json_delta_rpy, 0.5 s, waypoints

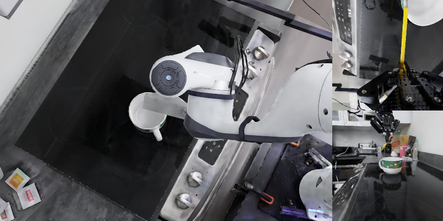R 558 -67 197, 11 -38 -92, 97 24 2, 6. Camera 411 268 1152, 12 -22 -97, -88 -48 0

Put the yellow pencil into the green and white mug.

{"arm": {"position": {"x": 34.4, "y": 24.8, "z": 9.4}, "rotation": {"roll": -9.4, "pitch": -0.9, "yaw": -1.6}, "grip": 0.00}}
